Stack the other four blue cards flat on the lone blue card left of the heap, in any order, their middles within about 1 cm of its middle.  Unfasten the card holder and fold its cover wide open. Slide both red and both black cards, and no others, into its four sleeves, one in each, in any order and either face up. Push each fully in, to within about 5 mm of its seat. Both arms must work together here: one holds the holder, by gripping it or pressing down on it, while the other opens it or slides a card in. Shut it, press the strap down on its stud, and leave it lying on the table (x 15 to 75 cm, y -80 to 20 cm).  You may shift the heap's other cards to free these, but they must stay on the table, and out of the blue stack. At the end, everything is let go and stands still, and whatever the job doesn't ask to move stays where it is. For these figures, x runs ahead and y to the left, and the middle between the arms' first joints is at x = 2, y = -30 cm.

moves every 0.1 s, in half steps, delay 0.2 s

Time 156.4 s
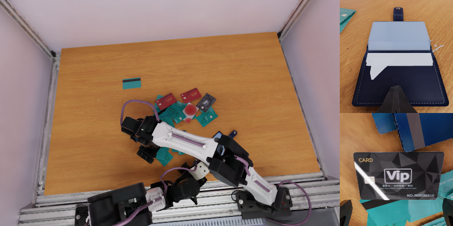C570 R486713286501600501555499583093 L534714271563547562569502428000

L491520489
L489520489
L489520487
L489520487
L489518489
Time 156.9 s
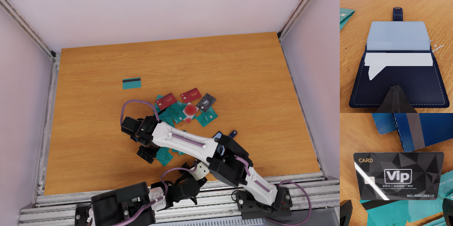C570 R486713287501600501555499583093 L535715271564546562569501428000

L489516489
L487516489
L487516489
L489516489
L491516491
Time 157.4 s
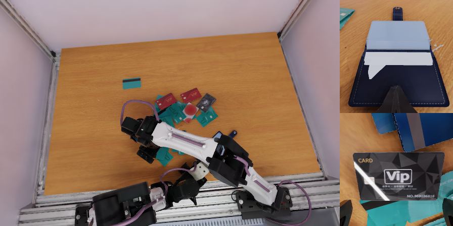C570 R486713286501600501555499583093 L534715271564545562570500428000

L493518493497502506500
L493516493496502506500
L493516493495502508500
L493516493497502508500
L493516493497502508500
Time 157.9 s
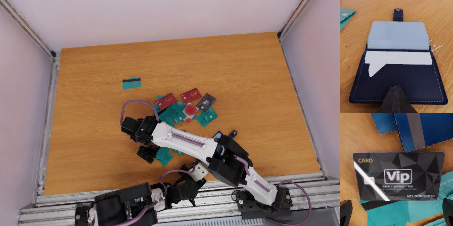C570 R486713286501600501555499583093 L534715270564544563570499429000

L493516493497502508500
L492516495497502508500
L492516495497502508500
L492516495497502508500
L492514495497502508500
L494512496497502506500
L494512496497502506500
L494512496497502506500
L494512496497502506500
L494512496497502506500
L494512497497502506500
L494512497
L494512497
L494512497
L494512497
R500500504 L494512497
R497500506 L494510497
R497500506 L494512497
R497502506 L494512497
R496500506 L494512497
R495500508 L494512497
R496504506 L494512497
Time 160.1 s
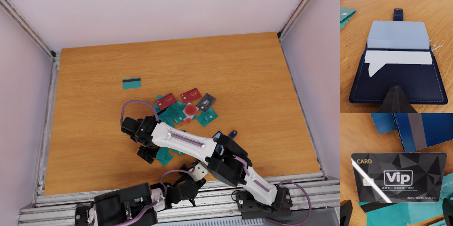C570 R486714286502600500555499583093 L534715270564544563570499429000

R497506506 L494512497
R497510506 L494510497
R500512504 L494512497
R502516504 L494512497
R504518502 L494512497
R506518501 L494512497
R504512502 L494510497
R504508502 L494512497
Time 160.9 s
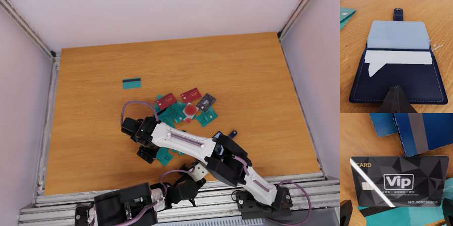C570 R486715287501600500555499583093 L534715270564544563570499429000

R504508502 L494512497
R504508502 L494510497
R504506502 L494512497
R502502502 L494512497
L494512497
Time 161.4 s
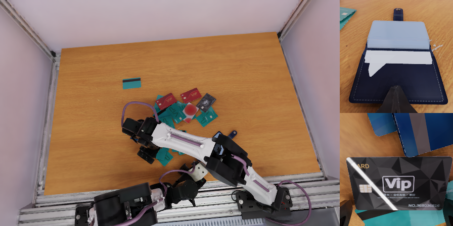C570 R486717287501600500556499583093 L534715270564544563570499429000

L494512497
L494512497
L494510497
L494512497
L494512497
R500500500500498500495 L494510497
R500500500500498500495 L494510497
R500500500500498500494 L494512497
R500500500500498500494 L494512497
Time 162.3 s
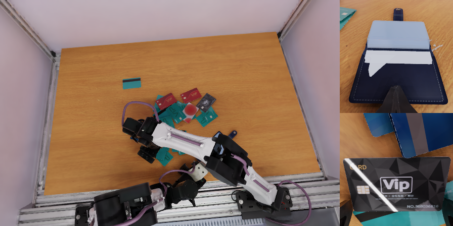C570 R486717287501600500556499583090 L534715270564544563570499429000

R500500500500498500495 L494512497
R500500500500498500495 L494510497
R500486500500498500507 L494510497
R502472498 L496510498
R502454500 L496510498
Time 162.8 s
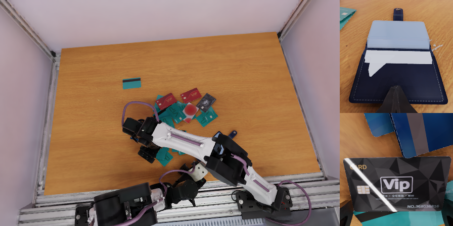C570 R486717287501600500555499583089 L534715270564544563570499429000

R498438500 L494512497
R496422502 L496510498
R494416503 L496510498
R498432500 L496510498
R500448500 L496510498
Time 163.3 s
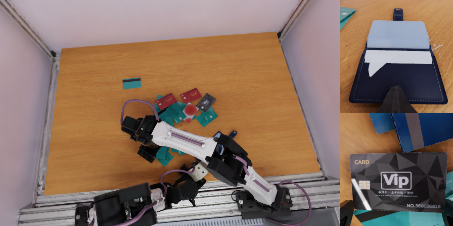C570 R486712287502600500555499584089 L534715270564544563570499429000

R502460498 L496510498
R498462500 L494510497
R494462501503502506500 L496512498
R494462503503502506500 L496510498
R492464503503502506500 L496510498
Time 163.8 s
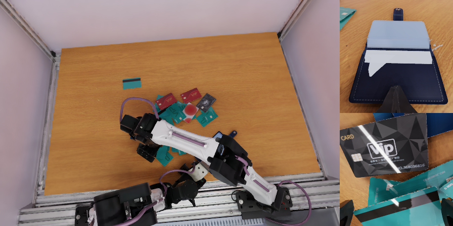C570 R487710287504600499555499584089 L534715270564544563570499429000

R492466503503502506500 L496510498
R496474502503502506500 L494510497
R498484500 L496510498
R500496500 L496510498
R502508500 L496510498
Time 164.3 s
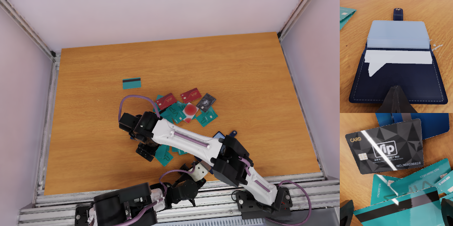C570 R486705287500600501555499584089 L534715270564544563570499429000

R502514500 L496510498
R504516498 L496510498
R504514498 L494512497
R504514498 L496510498
R504512498 L496510498
R502512498 L496512498
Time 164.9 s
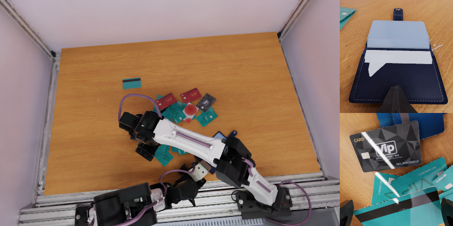C570 R486704287499600501555499583089 L534715270564544563570499429000

R502512500 L496510498
R500508500 L496510498
R498506502 L494510497
R502516498 L496510498
R504526496 L496510498
R509538493 L496512498
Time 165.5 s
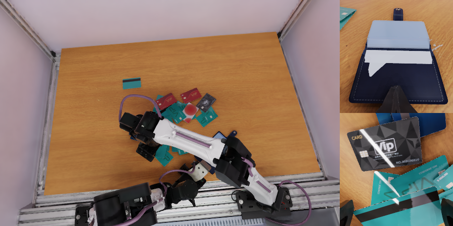C570 R486704287500600501556499583089 L534715270564544563570499429000

R506534495 L496510498
R498518500 L496510498
R492506505503500508500 L494512497
R487498507505500508500 L496510498
R488496505503500508500 L496510498
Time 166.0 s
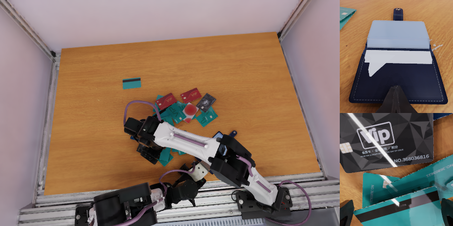C570 R490713285505600499556499583089 L534715270564544563570499429000

R490498503503498506500 L496510498
R492500503501500506500 L494510497
R494500503 L496510498
R496500504 L496510498
R496500502 L496510498
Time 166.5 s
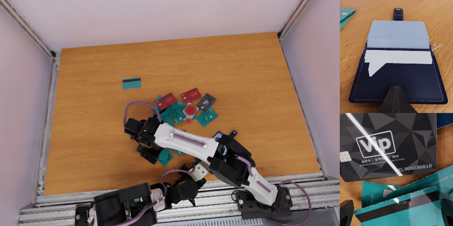C570 R489716286502600500556499583089 L534715270564544563570499429000

L496510498
L496510498
R496494502 L496510498
R496494502 L496510498
R496494500 L496510498
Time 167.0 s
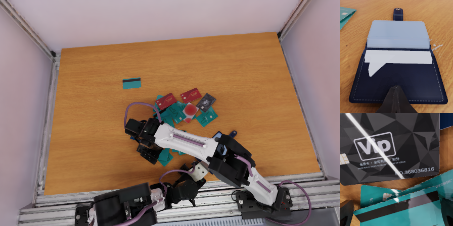C570 R489716286502600500556499583089 L534715270564544563570499429000

R498494500 L496510498
R498494500502498502509 L496510498
R498494500 L496510498
R498494500 L494512497
R498492502 L496510498
R500492502 L496510498
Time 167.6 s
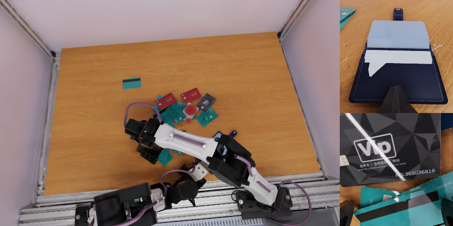C570 R489717286502600500556499583089 L534715270564544563570499429000

R500492502502500502514 L496510498
R500492502 L496510498
R498494502 L496510498
L496510498
L496510498
L494510497
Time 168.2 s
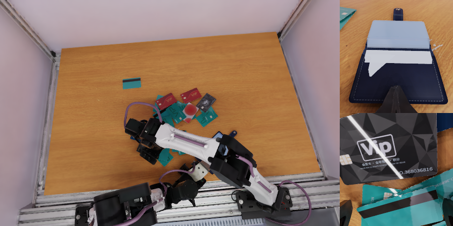C570 R488716286500600501556499583093 L534715270564544563570499429000

L496510498
L496510498
L496510498
L496510498
L496510498
L496510498
L496510498
L496510498
L496510498
L496510498
L496510498
L496510498
L496510498
L496510498
L496510498
L496510498
L496510498
L496510498
R500498500 L496510498
R500494500 L496510498
R500486500 L496510498
R500478500 L496510498
R500466500 L496510498
R500456500 L496510498
R492460501504492496500 L496510498
R484464505508486495500 L496510498
R486476505506486495500 L496510498
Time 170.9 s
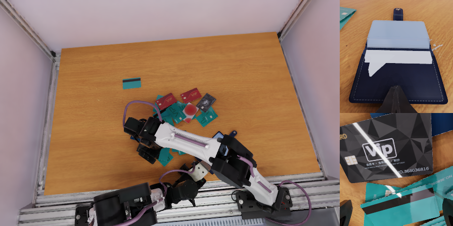C570 R487712286499600501556499583093 L534715270564544562570499429000

R490496501509484491500 L496510498
R498518498507482485500 L496510498
R498524500508482483500 L496510498
R498524500505484484500 L496510498
R498518502507486487500 L494510497
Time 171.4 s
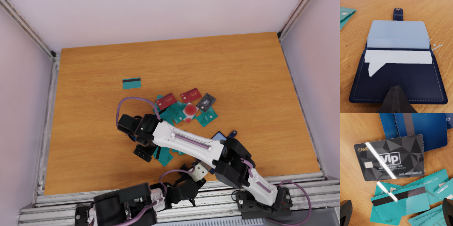C570 R483705288497600506551497586093 L534715270564544562570499429000

R498516502507486485500 L496510498
R494516503509484485500 L496510498
R494518503509484485500 L496510498
R502522500507488487500 L496510498
R508522499505492486500 L496510498
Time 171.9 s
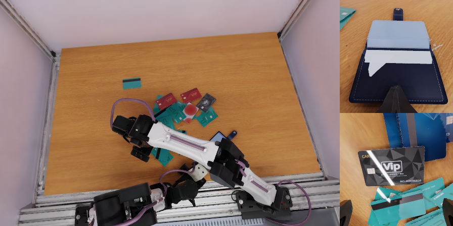C570 R479705289498600509545493589093 L534715270564544562570499429000

R510520501503494488500 L496510498
R510520501503494488500 L496510498
R508520499503494490500 L496510498
R506522501503496490500 L496510498
R506520499501496492500 L496510498
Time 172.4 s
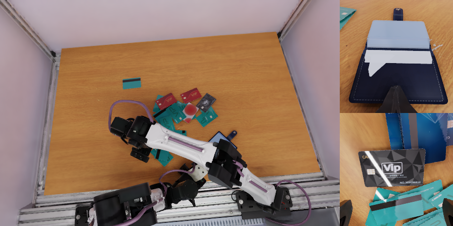C570 R480705289500599511542490590093 L534715270564544562570499429000

R504516498501498494500 L496510498
R502506498 L496510498
L496512498
L496510498
L496510498
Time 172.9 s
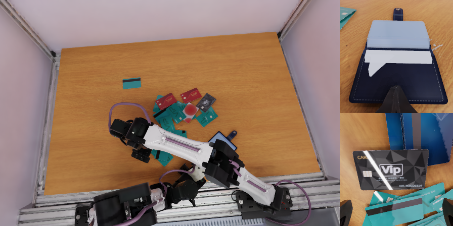C570 R480708289503599512539488591093 L534715270564544562570499429000

L496510498
L496510498
L496510498
L496510498
L496510498
L496510498
L496510498
R498506500 L496510498
R498514500 L496510498
R498520498 L496510498
R500526496498498500500 L496510498
R500530496 L496510498
R498530496 L496510498
R498524498 L496510498
R498524498 L496510498
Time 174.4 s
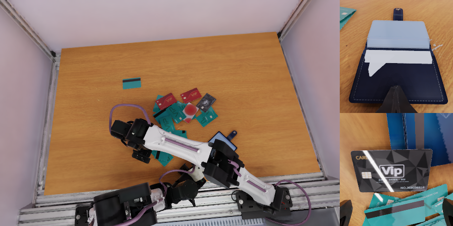C570 R480710289504599512539488591093 L534715270564544562570499429000

R498522498 L496510498
R498520498 L496510498
R500518496 L496512498
R502518496 L496510498
R503518494 L496510498
